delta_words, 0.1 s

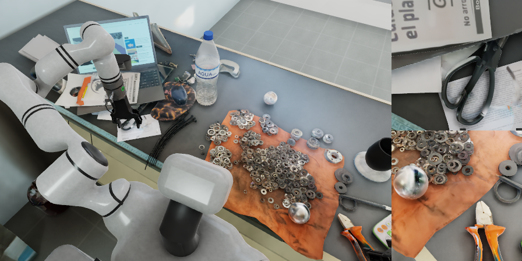R 432 637 144, -12 91 41, 96 0 28, 61. L -235 666 548, 1 100 0, 100 -1 -5, 61. Camera 711, 0 79 61, 100 1 0

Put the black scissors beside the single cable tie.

R right 0 tipaway 0 open 1 L left 8 down 1 away 4 ccw 2 tipleft 1 open 1
